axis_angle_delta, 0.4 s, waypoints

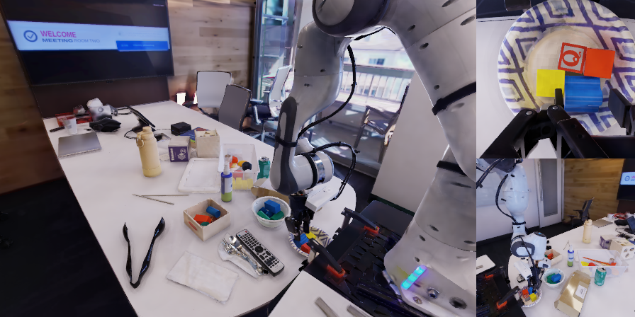R 317 -43 53, -26 1 -97, 1 100 0, 50. Camera 33 536 657, 65 -61 -46, -67 -74 2

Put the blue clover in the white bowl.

position: 0.0 0.0 -0.8; rotation: 0.25 0.10 0.96 1.4; gripper: 5.0
